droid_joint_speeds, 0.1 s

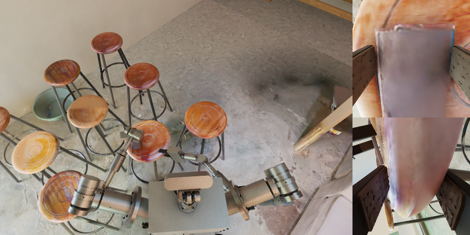R joints 106 -118 -102 -67 68 37 8, 386 116 759, 34 86 -38, -14 -36 -92, 43. L joints 63 111 -81 -93 4 97 -33, 501 305 788, 31 3 -95, 6 -100 -2, 68. Camera -187 48 2144, 53 -3 -85, -6 -100 0

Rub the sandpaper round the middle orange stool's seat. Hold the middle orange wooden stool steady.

[0.00, 0.00, 0.00, 0.00, 0.00, 0.00, 0.00, 0.57, 0.26, 0.19, 0.30, -0.28, 0.27, 0.10, -0.17, 0.28]
